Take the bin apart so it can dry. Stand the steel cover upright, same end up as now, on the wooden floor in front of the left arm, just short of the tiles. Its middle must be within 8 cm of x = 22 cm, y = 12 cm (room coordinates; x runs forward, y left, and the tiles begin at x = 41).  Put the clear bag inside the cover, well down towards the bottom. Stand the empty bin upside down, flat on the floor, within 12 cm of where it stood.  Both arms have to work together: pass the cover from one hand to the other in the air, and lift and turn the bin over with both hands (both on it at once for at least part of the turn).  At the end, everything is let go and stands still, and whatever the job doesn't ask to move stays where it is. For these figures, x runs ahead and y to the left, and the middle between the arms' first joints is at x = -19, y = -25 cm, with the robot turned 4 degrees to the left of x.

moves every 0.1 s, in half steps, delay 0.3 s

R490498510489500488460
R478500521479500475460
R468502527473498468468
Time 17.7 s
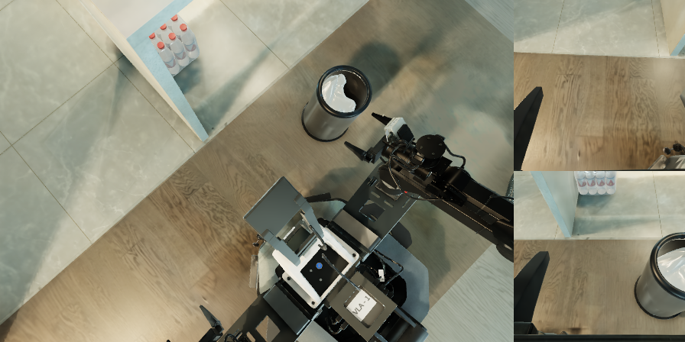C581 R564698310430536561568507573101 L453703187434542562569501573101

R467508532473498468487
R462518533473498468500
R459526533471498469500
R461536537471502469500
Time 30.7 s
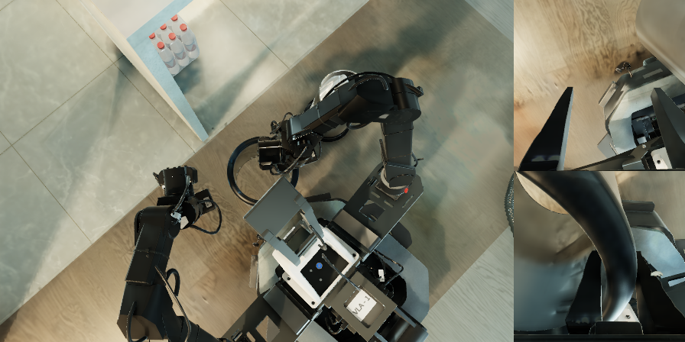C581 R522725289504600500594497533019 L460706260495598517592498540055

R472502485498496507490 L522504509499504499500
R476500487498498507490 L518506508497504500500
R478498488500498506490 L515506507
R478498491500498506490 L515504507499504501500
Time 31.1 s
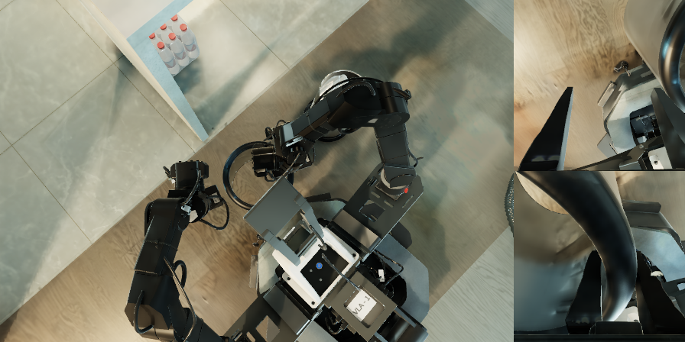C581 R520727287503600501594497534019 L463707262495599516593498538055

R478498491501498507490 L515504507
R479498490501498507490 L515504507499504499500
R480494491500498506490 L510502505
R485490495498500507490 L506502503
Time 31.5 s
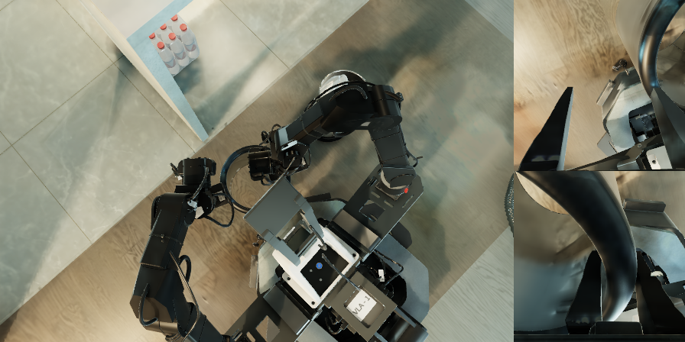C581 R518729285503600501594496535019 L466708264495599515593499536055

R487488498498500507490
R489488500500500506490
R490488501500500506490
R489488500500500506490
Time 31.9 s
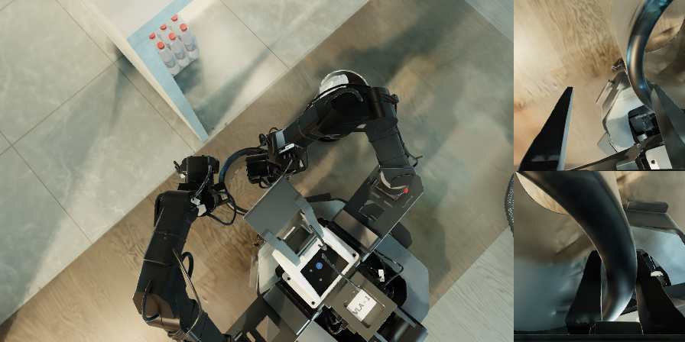C581 R517730284503600501593497535019 L467708264495599515594499535055

R492490500
R494494500
R497498500
hold
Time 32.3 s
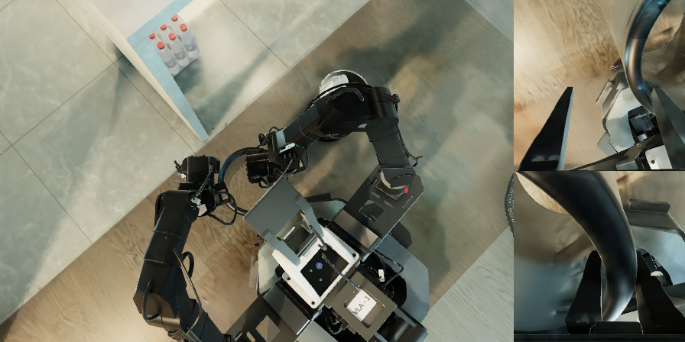C581 R516728284502600501594498535019 L467709264495599515594499535055

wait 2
L512516513
L526530528
L526548528
L519554520
L507538507
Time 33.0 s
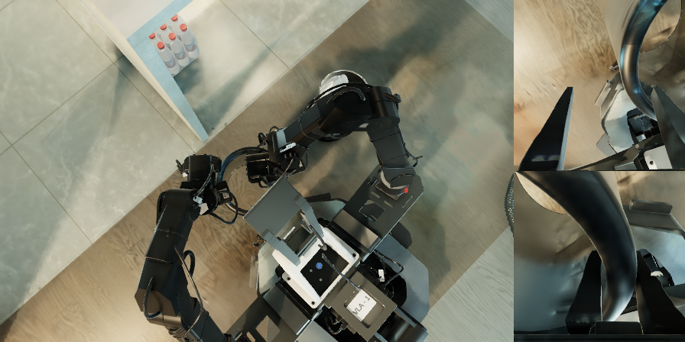C581 R515728284501600501594499535019 L469711266496599515594499535055

L500532500
L497532500
L496534498
L494530497
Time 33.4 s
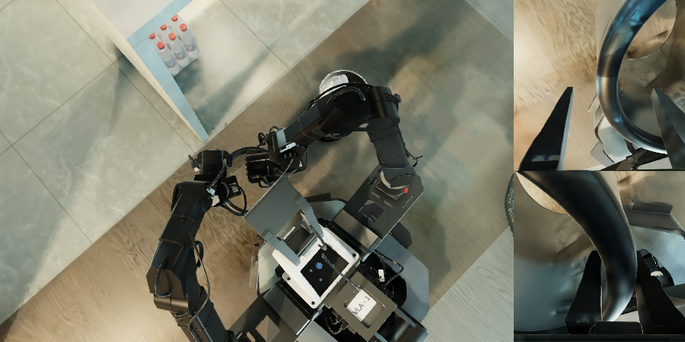C581 R515728284501600501594499535019 L473719270496599515594498534055

L494520497
L494516497
L496516498
L494518497
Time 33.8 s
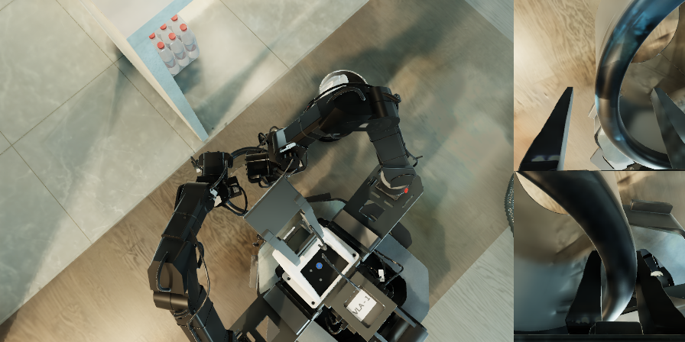C581 R515728284501600501594499535019 L473724270496599515594499534055

L497518497
L496518498
L496516498
L494510497499500501460
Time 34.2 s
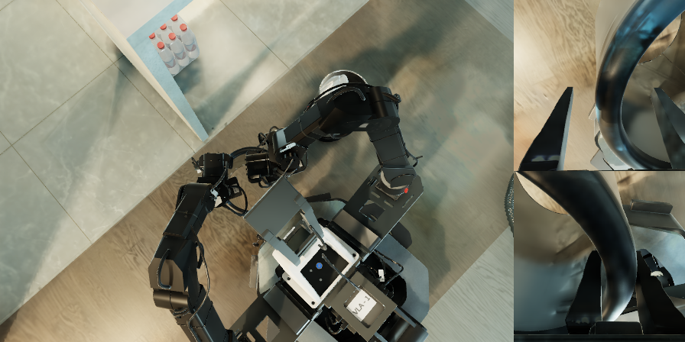C581 R515728284501600501594499535019 L473726270496599515594499534055

L496504498499500501460
L496502498499498501460
L499502499500500500478
L499502499501500499482
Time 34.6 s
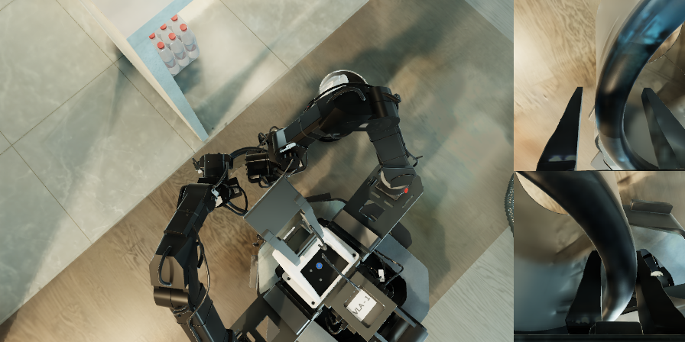C581 R515728284501600501594499535019 L472728269495599515594500534022

L500500500501500499482
L501502499500500500482
hold
hold
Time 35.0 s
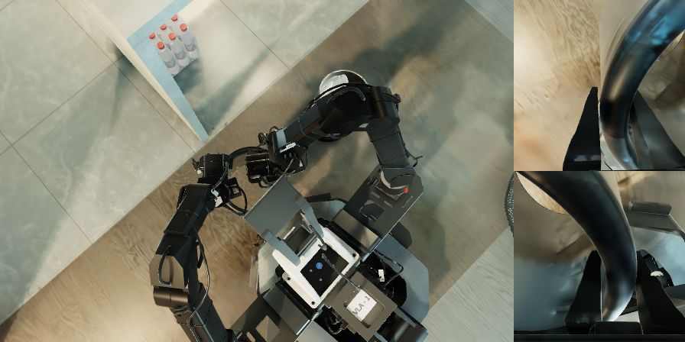C581 R516728284501600501594498535019 L472728269495599515594500535019

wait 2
R499498499499500501534
R499498499499500501534
R504502504504500499526
R515510505504498493507 L498486510
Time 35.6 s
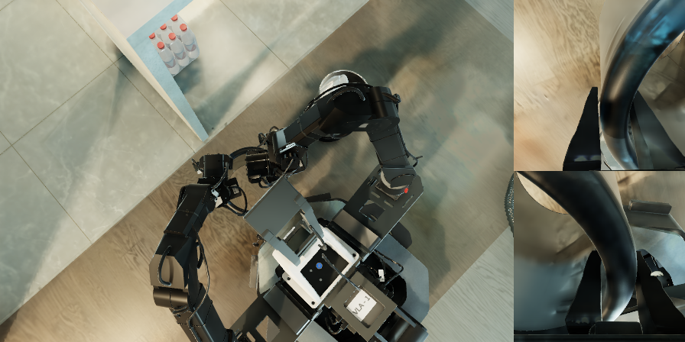C581 R515728284500600499594500535026 L472729269495599514594500535019

R513510502502498493500 L497484511506498500490
R510506502 L498488510
R507504502 L501494504
R504472502
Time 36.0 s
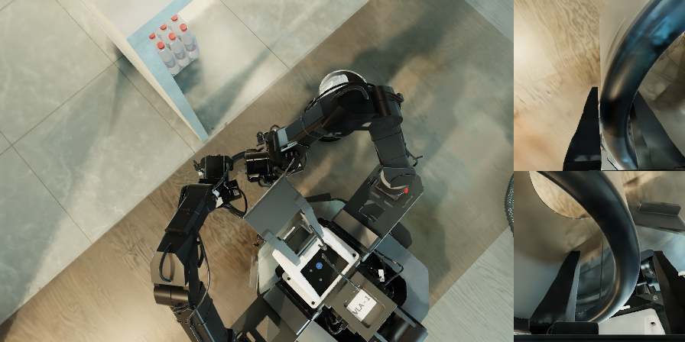C581 R514727284498600500594502535051 L472730268495599513594501534019

R503442500
R492422500
R490442501
R518462510501500504500
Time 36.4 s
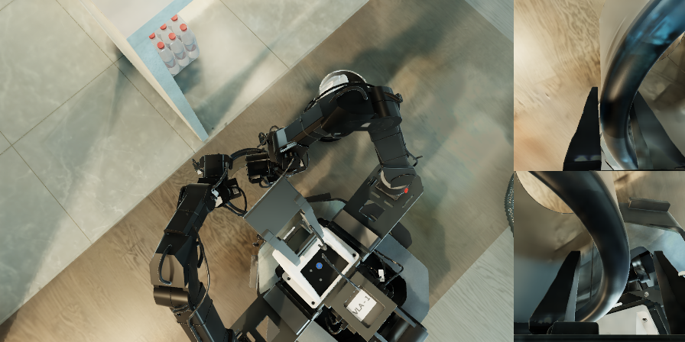C581 R516723284502600500593498536051 L472729269495599514594500534019

R545468518503502503500
R564480524506502503500 L476510487500496500490
R566496526506502503500 L451520472500492500490
R569506526504500502500 L433526461499490499490
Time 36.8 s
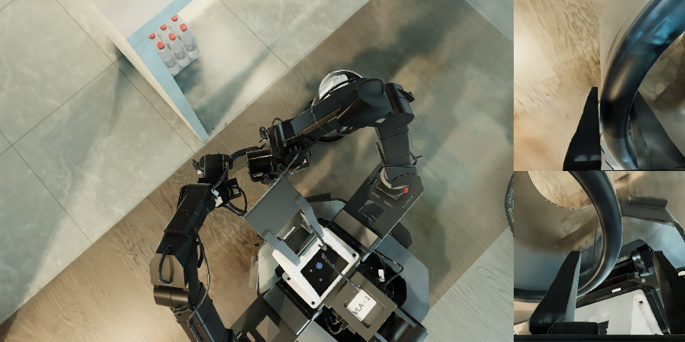C581 R519714286500600501594500535051 L472729269495599514594500534019

R567506527506500503500 L428528458497490500490
R566508534506502503500 L433528461499490499490
R563512537506502503500 L439528462500490500490
R557516545507504502500 L437528460499488501490
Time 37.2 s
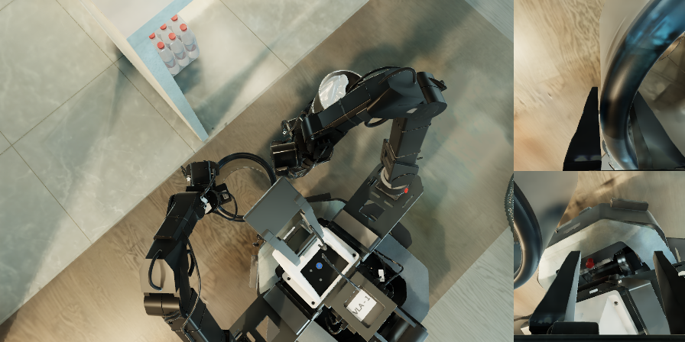C581 R532714291498600505594500535051 L461733264494599514592500539019

R554518548506504503500 L436526459497488500490
R547522552506506503500 L436526459499490499490
R542524556504506502500 L435528460500490500490
R535528560504506502500 L435528460500490500490
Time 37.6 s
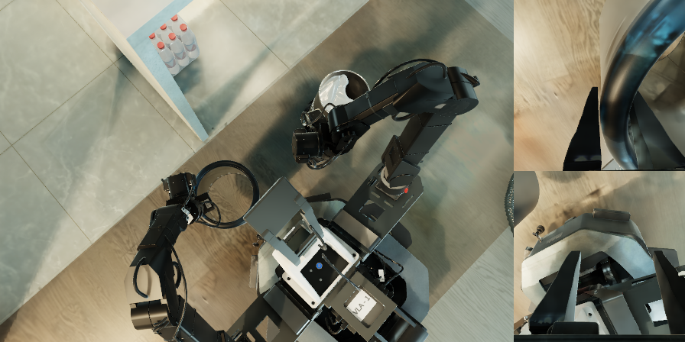C581 R543717299497600509593500536051 L450738257493599513589500545019

R531528562507508502500 L436528459499490499490
R529530563507508502500 L438528457499488499490
R528530562506508503500 L436528459497488500490
R528530564506508500500 L436530459497490500490
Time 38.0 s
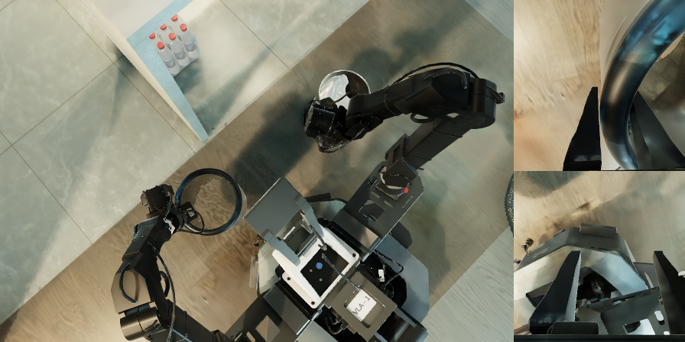C581 R550723310496599512593500536051 L437742250493599514587499550019

R528532564506506500500 L438532457499490499490
R528532564506508500500 L438530457499488499490
R529532563506508500500 L439530456496488498490
R529532563504506499500 L438530457496490498490
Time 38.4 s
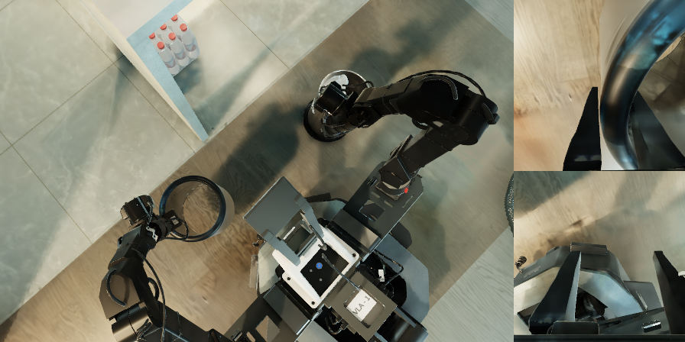C581 R554728322494599515594501535051 L425747244492599514583499555019

R529532563503506500500 L436530459499490499490
R527532563504504502500 L436530459500488500490
R528532564506504500500 L436530459500488500490
R527532563506504500500 L437532460499490499490
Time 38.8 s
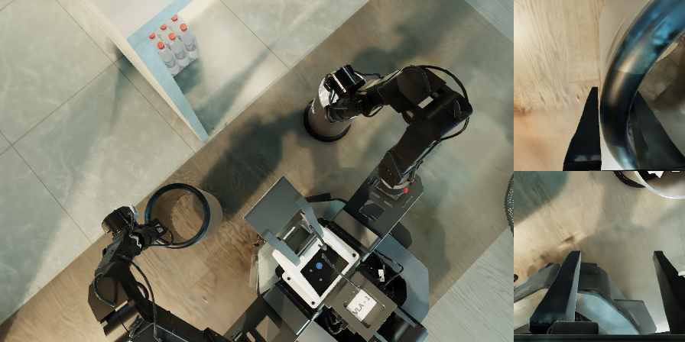C581 R560735334494598517594500533051 L414752237491599512580500560019

R525532564504504502500 L439534459499490499490
R525530567504504502500 L443540460499492499490
R528530567506504500500 L446546460499492499490
R525530567507502502500 L450552465499494499490
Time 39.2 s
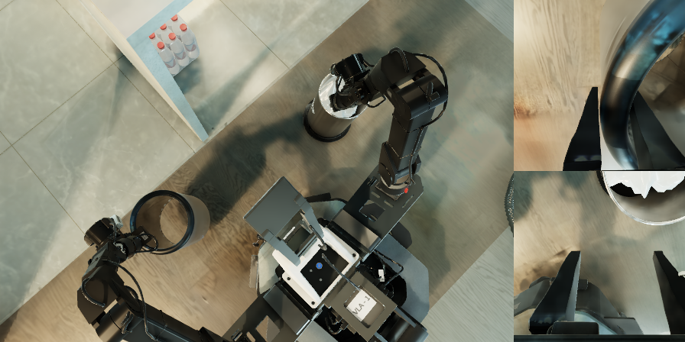C581 R564741346493598520595500532051 L401757231490599512576500565019

R524530566504502502500 L451556466
R526530566504504502500 L457562469
R525530567507504502500 L461564471
R516518543 L477542478
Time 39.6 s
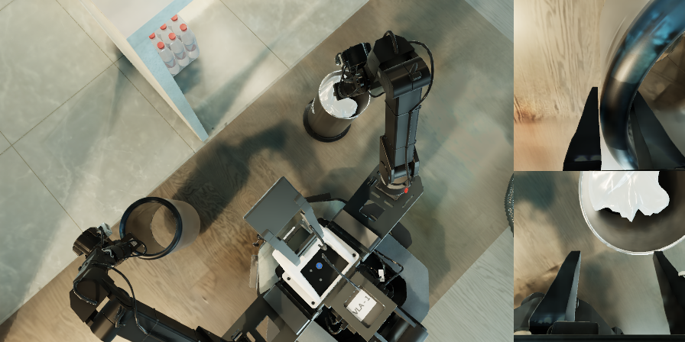C581 R569748358493597522595500531051 L391766226489599511574500567019

R513516537 L482536481
R513516540 L482534484
R516518543504500502500 L482536484
R511510526 L491524481
